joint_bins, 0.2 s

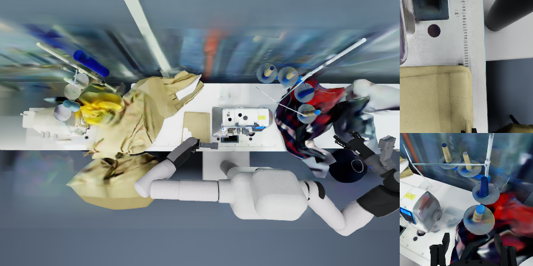R joints -64 44 104 -121 48 59 70, 257 -432 440, 75 32 -58, 37 -93 -3, 70. L joints -71 88 113 -129 0 38 -50, 202 308 55, -2 0 -100, -100 4 2, 10. Camera 201 272 1265, 8 0 -100, 0 -100 0

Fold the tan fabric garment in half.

128 128 128 128 128 128 128 255 127 129 127 127 128 128 127 0
